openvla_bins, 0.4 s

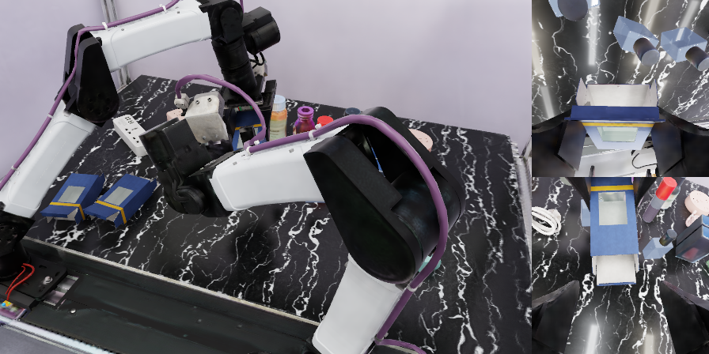R -53 -14 778, 26 -36 90, 95 -9 -31, 86. L -29 -85 906, 24 71 66, 96 -8 -25, 62. Camera 651, 0 -78 -63

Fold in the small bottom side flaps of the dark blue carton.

128 128 128 130 128 129 255 128 128 129 128 127 128 168
